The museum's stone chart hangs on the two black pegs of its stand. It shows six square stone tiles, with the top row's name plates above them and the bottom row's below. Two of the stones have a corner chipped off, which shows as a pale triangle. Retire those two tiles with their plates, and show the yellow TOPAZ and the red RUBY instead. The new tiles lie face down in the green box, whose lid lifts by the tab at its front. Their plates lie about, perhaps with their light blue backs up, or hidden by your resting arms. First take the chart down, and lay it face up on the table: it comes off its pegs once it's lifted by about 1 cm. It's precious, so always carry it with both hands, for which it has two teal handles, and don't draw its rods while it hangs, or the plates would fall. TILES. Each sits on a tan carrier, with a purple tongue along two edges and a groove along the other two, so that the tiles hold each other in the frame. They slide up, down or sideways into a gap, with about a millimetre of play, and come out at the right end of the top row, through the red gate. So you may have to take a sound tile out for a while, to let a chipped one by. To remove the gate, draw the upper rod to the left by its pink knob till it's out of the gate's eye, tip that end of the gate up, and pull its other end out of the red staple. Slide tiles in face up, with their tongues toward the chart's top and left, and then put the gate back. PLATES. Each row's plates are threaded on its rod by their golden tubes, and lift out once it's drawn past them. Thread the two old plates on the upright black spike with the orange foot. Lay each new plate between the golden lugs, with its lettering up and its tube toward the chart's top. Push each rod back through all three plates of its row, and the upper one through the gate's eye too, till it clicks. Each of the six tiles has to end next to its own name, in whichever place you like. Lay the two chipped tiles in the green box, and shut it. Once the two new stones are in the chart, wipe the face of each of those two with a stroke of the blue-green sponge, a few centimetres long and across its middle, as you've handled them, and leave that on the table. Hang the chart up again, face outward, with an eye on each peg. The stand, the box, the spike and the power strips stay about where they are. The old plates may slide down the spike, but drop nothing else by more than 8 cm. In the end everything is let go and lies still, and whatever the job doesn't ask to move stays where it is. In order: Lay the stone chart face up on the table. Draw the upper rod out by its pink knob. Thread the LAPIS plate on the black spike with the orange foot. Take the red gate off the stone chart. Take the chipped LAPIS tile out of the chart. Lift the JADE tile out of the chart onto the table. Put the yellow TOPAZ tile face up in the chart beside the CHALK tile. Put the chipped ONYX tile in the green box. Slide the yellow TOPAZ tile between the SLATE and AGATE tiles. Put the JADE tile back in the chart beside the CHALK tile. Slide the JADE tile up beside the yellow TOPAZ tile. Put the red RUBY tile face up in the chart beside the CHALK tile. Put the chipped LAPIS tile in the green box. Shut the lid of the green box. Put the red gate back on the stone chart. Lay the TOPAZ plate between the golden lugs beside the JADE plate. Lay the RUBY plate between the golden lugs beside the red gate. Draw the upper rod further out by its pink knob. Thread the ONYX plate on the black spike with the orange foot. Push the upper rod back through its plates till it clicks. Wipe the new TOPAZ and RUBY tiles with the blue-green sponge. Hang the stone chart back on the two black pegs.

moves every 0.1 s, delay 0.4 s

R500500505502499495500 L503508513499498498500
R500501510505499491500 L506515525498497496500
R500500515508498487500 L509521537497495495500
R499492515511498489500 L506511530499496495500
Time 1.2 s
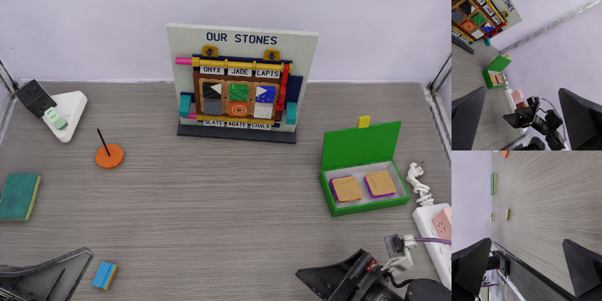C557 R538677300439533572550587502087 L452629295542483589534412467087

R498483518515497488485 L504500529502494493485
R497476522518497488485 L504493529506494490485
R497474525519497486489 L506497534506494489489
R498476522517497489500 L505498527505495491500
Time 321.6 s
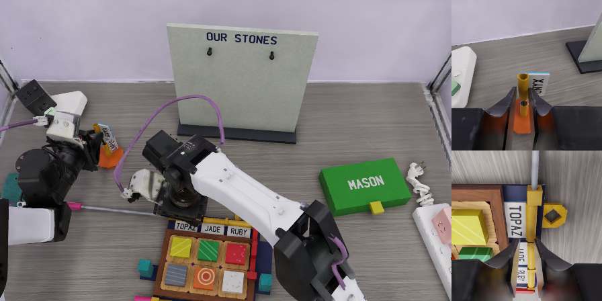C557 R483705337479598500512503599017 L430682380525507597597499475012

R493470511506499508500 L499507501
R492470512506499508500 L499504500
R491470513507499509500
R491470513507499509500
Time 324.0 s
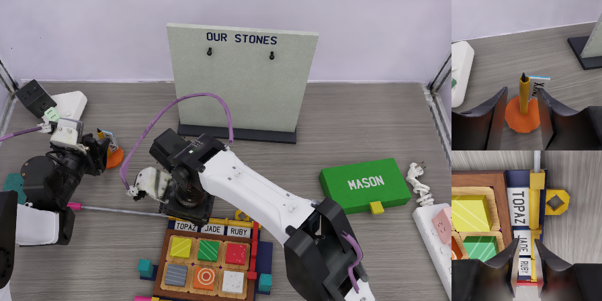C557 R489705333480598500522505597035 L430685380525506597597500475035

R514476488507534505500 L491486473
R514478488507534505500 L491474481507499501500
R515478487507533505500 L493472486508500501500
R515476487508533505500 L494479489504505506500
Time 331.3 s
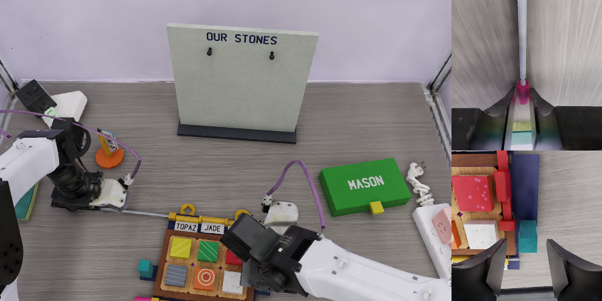C557 R520698306503592538599502487047 L417710347507600499488500401013

R499500500500499500460 L502497500
R500499500500499500460 L502497500
R500499500500500500471 L501498501
R499499500500500500479 L501498502
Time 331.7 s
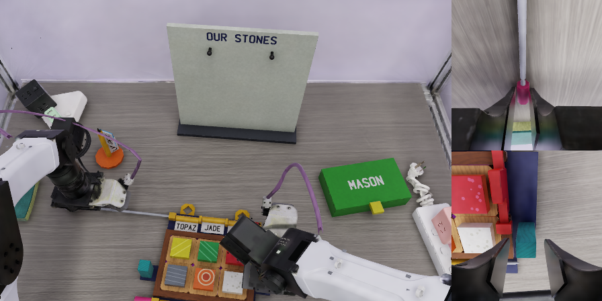C557 R521701305504593537599501487042 L417710347506600499488500401013

R500499500500500500479 L501498502
R500499500500500500478 L500498502
L500498502
L500498502
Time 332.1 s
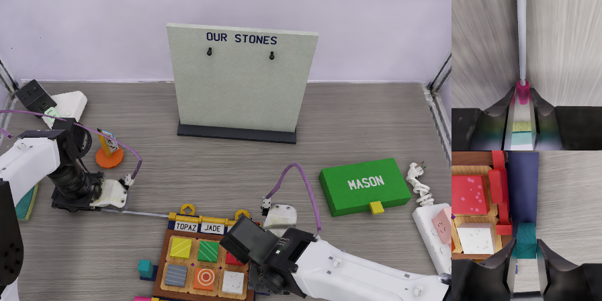C557 R521701305504593537599501488022 L418710346506600498489499401013

L502498502
L505498501
L508499501
L510499500
L510500501
L511501500
L509502501
L506502501
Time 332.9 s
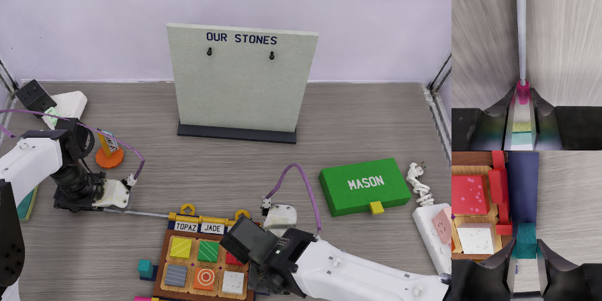C557 R521701305504593537599501488022 L420709346506600499488499401013

L503502502
L502502502
L502502502
L502502502
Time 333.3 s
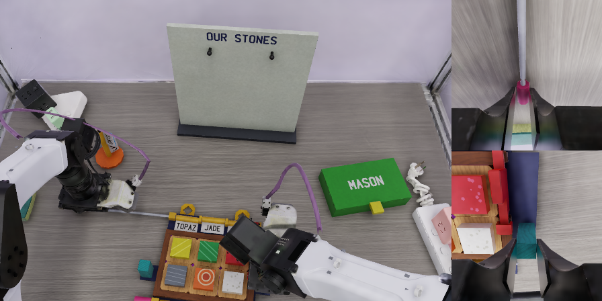C557 R521701305504593537599501488022 L422709346506600499488499401013

L502502502
L502502502
L502502502
L502502502
L501502501
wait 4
L505500501
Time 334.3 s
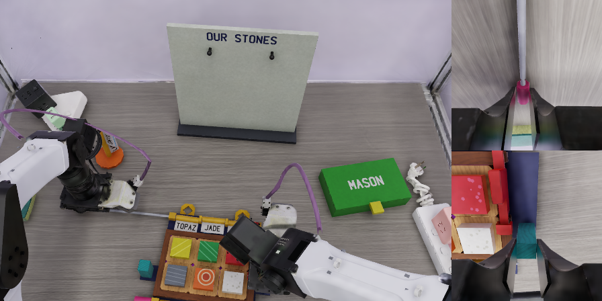C557 R521701305504593537599501488022 L422709346507600499488500401013

L510499500
L515499500
L518498499
L517498498
L516498498
L510498498
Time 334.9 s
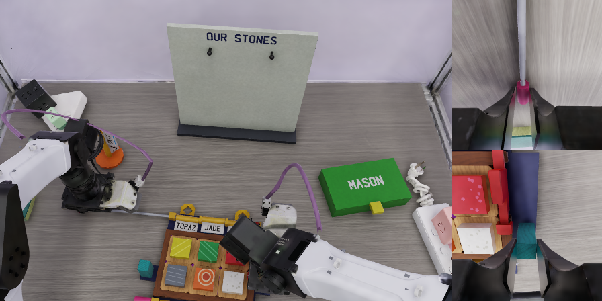C557 R521701305504593537599501488022 L425709346507600500487500401014

L505498499
L501498499
L499498499
L499498499
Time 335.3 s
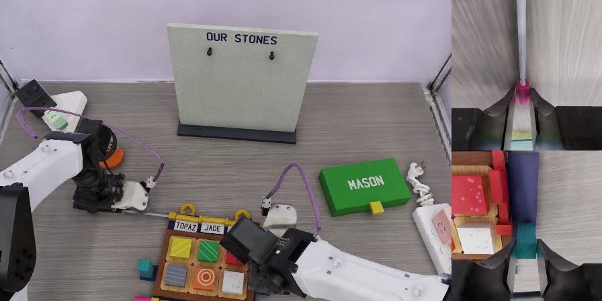C557 R521701305504593537599501488022 L430709346507600500486501401014

L499498499
L499498500
L499498500
L499498501
L499498501
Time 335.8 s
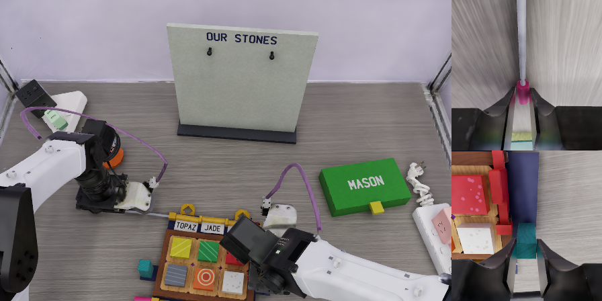C557 R521701305504593537599501488022 L430709346507600499487500401014

L503498502
L507498501
L510498501
L511498502
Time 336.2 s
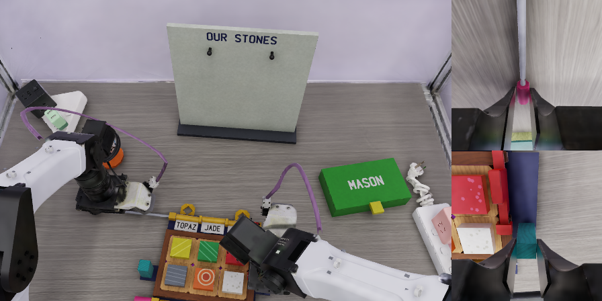C557 R521701305504593537599501488022 L430709345507600499488499401014

L509498502
L509498502
L509498503
L509498503
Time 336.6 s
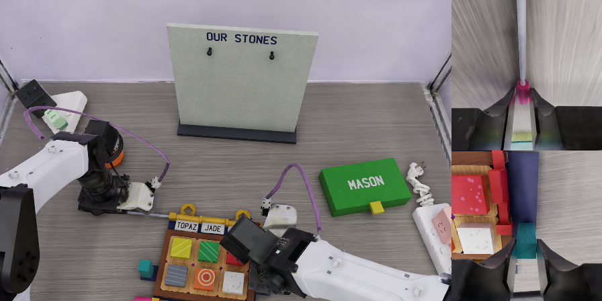C557 R521701305504593537599500488022 L432709345506600498489499401014

L507498503
L506498503
L506498503
L506498503
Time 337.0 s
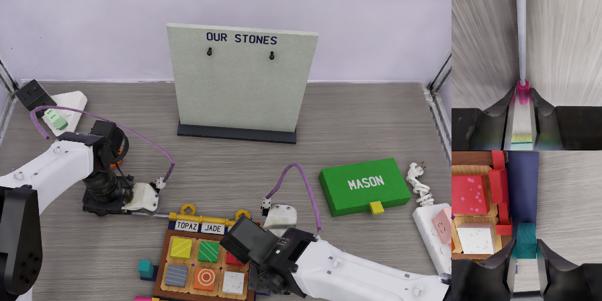C557 R521701305504593537599500488022 L434709344506600498489499401014

L506498503
L506499503
L505499502
L503500502
L501500502
L499500502
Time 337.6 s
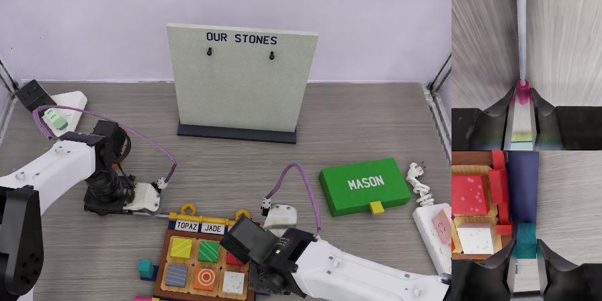C557 R521701305504593537599500488022 L435709345505600499488499401014

L499500502
L499500502
L499500502
L500500502
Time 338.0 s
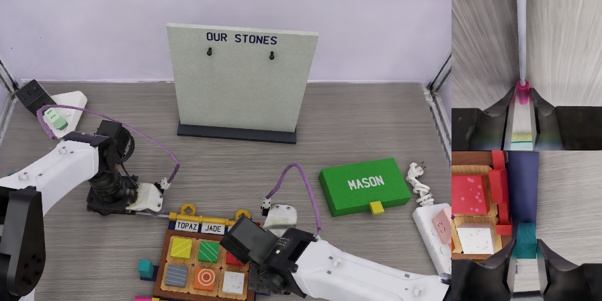C557 R521701305504593537599500488022 L436709345505600499488500401014

L501500502
L501500502
L501500502
hold
L505500501
L508500500
L514500498
L518500498
L524500497
L526501496
L519502496
R498500501 L514503496
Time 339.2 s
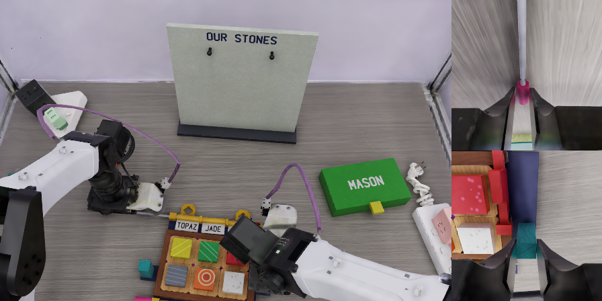C557 R521701305504593537599500488022 L438709345506600499487500401014

R498499502 L511503496
R498500502 L509503496
R498500501 L509503496
R498500501 L508503496
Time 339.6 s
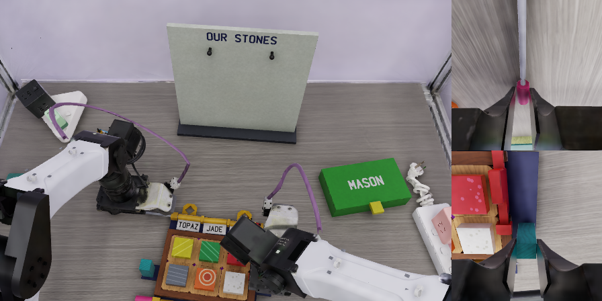C557 R521701305505593536599500487022 L442708345506600500487500401013

R498500501 L508503497
R498500501 L508502497
R498500501 L510502496
R498500501 L507502497
R498500501 L501502499
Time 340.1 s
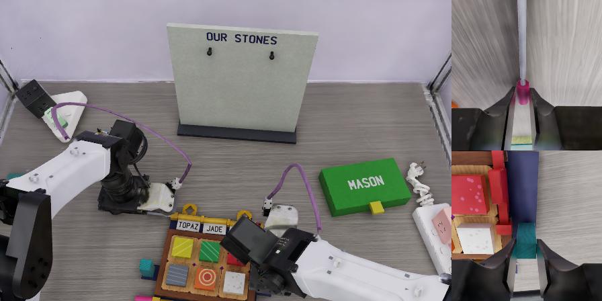C557 R521701305505593536599500487022 L442708344506600500487500401013

L500501501
L504501501
L508501500
L512501499
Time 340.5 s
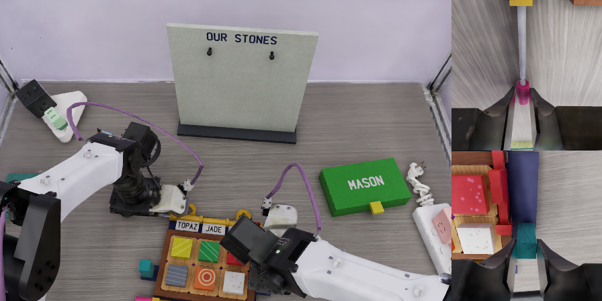C557 R521701305505593537599500488022 L449709343507600499488500401014

L515501499
L516501499
L517501500
L516501500500500502490
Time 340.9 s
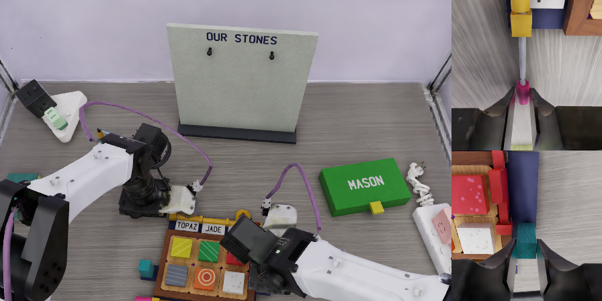C557 R521701305504593537599500488022 L455709342508600499488500401014

L515501500
L511501501500500503490
L509501501500500503490
L514501499
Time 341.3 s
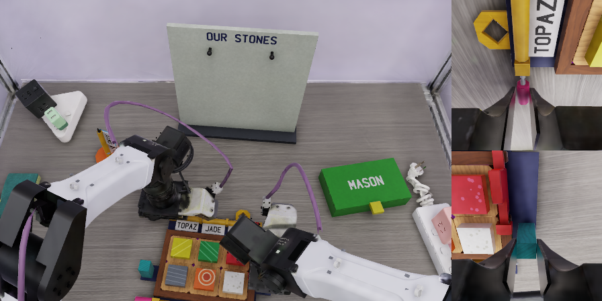C557 R521701305504593537599500488022 L466709341509600499488500401014

L519501499
L519501499
L518501499501500497490
L518501499501500495490
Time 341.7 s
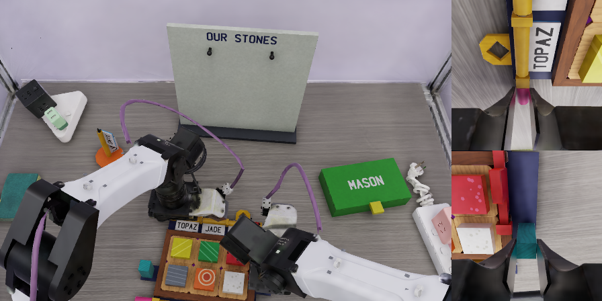C557 R521701305505593537599500488022 L468709341504600498488499401013

R498500501 L518501499501501494490
R498500501 L518501499501501494490
R498500501 L513501500500501494490
R498500501 L509501500500501494490
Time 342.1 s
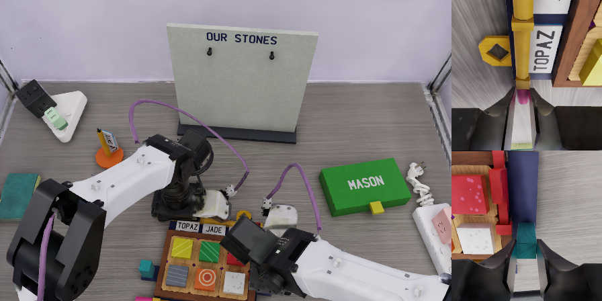C557 R521701305505593537599500488022 L468709341501600499489499401013

R498500501 L506501501500501494490
R498500501 L503501501500501494490
R498500501 L501501501500501494490
R498499501 L498501501500501494490
R498500501 L495501502500501494490
R498499501 L495501502500501494490
L495501502501501494490
L496501502501501495490
L496501501500501495490
L496501502500501495490
L495501501500501495490
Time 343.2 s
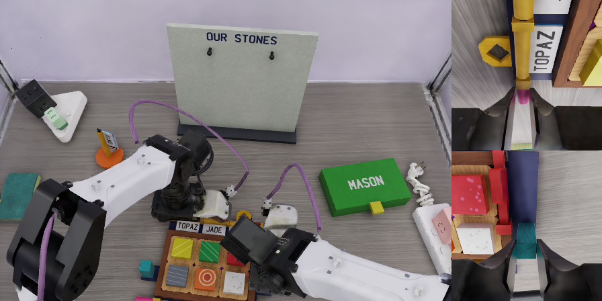C557 R521701305505593537599499488022 L468709341501600499489499401013

L497501501500501495490
L498501500500501496490
L498501500
L498501500
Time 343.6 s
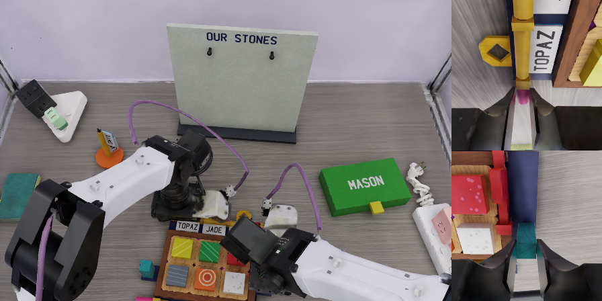C557 R521701305505593537599499488022 L468709341504600499488500401013

L498501500
L498501500
L498501500
L498501500
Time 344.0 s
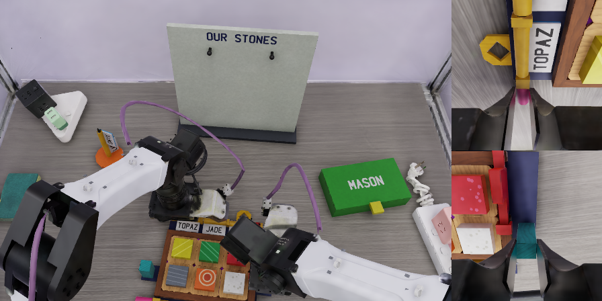C557 R521701305505593537599499488022 L468709341508600499488500401013

L498501500
L498501500
L498501500
R499500501501500501518 L498501500500500502514
R499500501501500501518 L498501500500500502514
R499500501501500501518 L498501500500500502513
R506501499 L494500500500500503500
R507501499499502498500 L493500499499500504500
R507501499499502498500 L493500499499500504500
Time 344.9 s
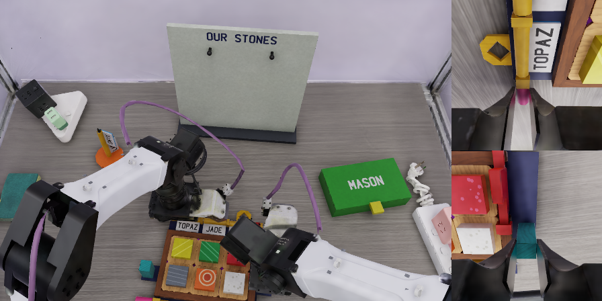C557 R519701305502592538599502489037 L469709341510600499488500401025

R507501499499502498500 L493500499500500504500
R507488498499502498500 L494490500500500504500
R507476498 L494481499500500504500
R507467498 L496474499
R508462497 L499468502
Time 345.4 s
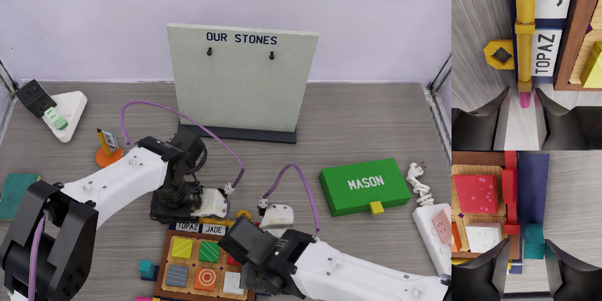C557 R519701305502592538599502490040 L470709341510600500488501401026

R509466496 L500467504
R513475492497502496500 L500468503
R530492486494493491500 L486470505503492498500
R540503484492485488500 L472470507504484497500
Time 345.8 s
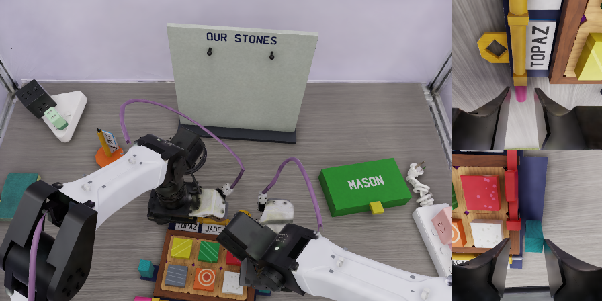C557 R516692308499591541599506490040 L468706340506600497488498401026

R547506484493478488507 L461472509506477496540
R551510484493473487507 L453476509506472496540
R548513484493470487506 L453483507505471496540
R543513484493467488500 L458488509505472495523
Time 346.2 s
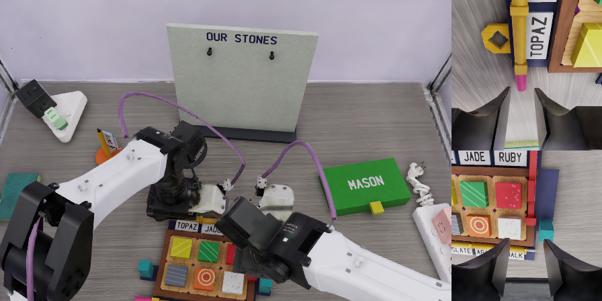C557 R515685309494590543599510494040 L466702341506600498490498401026

R541514485493466488500 L459490510506471495518
R541514484493466489500 L459490511507471494508
R540514484493466489500 L460488511508471494500
R539514483493465490500 L461487513508471494500
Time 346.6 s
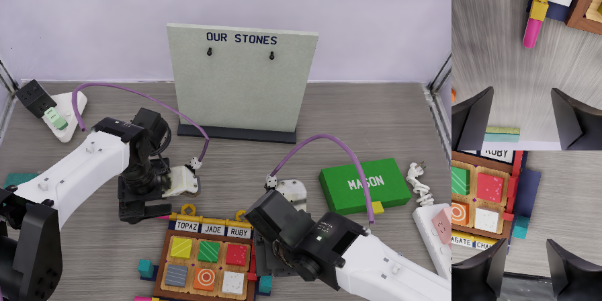C557 R526684309489590541599505516047 L450698343507600501517500401079

R538514482492465490500 L462488513508471494500
R538515481492465490500 L462489513508471493500
R538515480491465491500 L462490513508471493500
R538517477490464490500 L461490513509471494500
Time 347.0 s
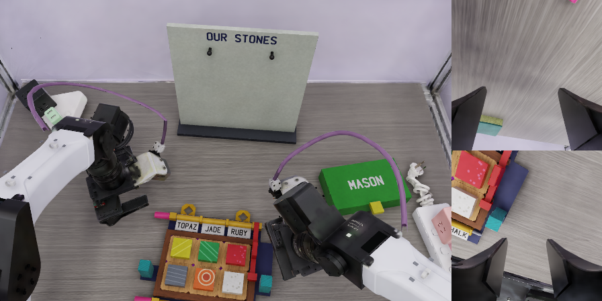C557 R534683310482591538591500542047 L435698344508600506543502410086

R538517475489464490500 L461489514509471494500
R537517473489464491500 L461489514509471494500
R536517471488464491500 L461489514509471494500
R535516470487464492500 L460490516509471494500
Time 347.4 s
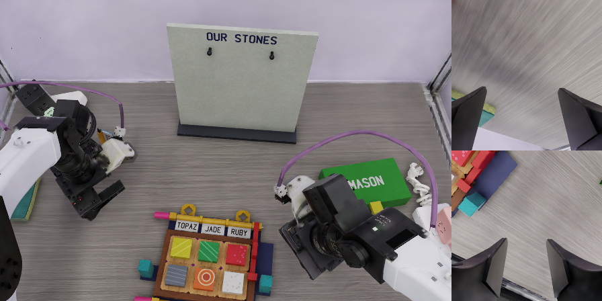C557 R543683313476591535576495565047 L421698346508599511567503425086

R534516469487464492500 L460490519510471495500
R532515469486464493500 L459490521510471495500
R530514470486465494500 L458493523510471495500
R526512471486467495500 L460497522509473495500
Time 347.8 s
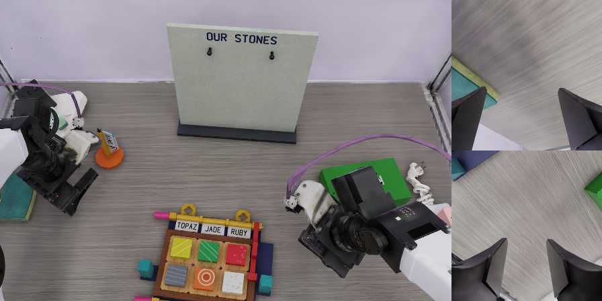C557 R552683313474592528554490584047 L408698347507598516585503447086

R518511472486474497500 L471498519507479496500
R509509473487481499500 L476498519507482497500
R503508474488488500500 L480497519507485497500
R501508474488493500500 L479497519508485497500
